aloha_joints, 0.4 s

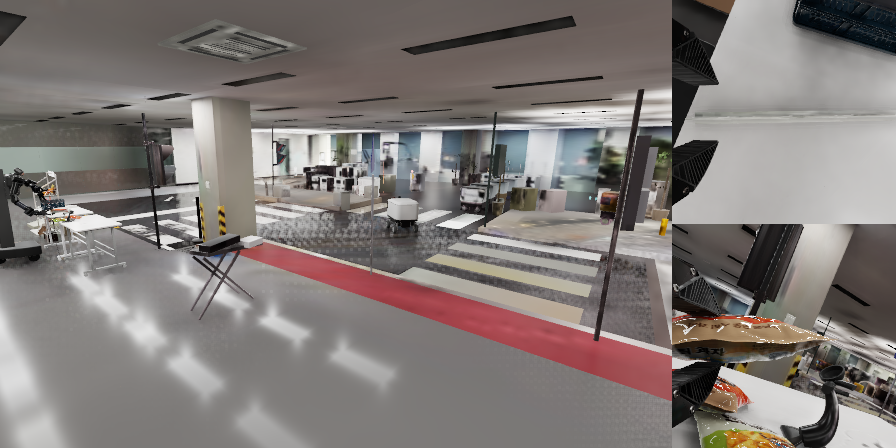R joints 18 -17 -29 -60 -99 -3 44, 288 -667 106, 86 -50 6, -15 -37 -92, 42. L joints -73 40 -101 -130 141 -25 86, 328 70 177, 16 6 -98, 34 -94 0, 52. Camera -1186 -7449 1100, 77 60 -22, 62 -79 0
[-1.268, 0.696, -1.765, -2.264, 2.463, -0.438, 1.508, 0.57, 0.320, -0.302, -0.514, -1.047, -1.726, -0.048, 0.770, 0.46]

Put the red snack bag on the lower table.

[-1.216, 0.645, -1.817, -2.144, 2.429, -0.441, 1.423, 0.57, 0.238, -0.366, -0.469, -0.847, -1.713, 0.011, 0.805, 0.40]
